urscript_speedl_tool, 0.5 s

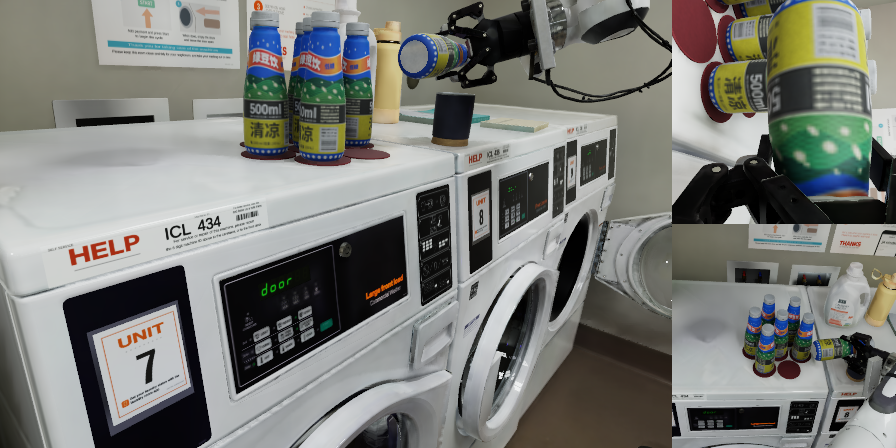R 180 -20 879, -95 30 1, -30 -94 15, 63. Camera 145, 2 33 94, 100 -5 0

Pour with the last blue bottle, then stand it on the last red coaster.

speedl(in_tool([0.006, 0.000, 0.005, 0.03, -0.01, -0.06]), a=5)
rq_move(186)
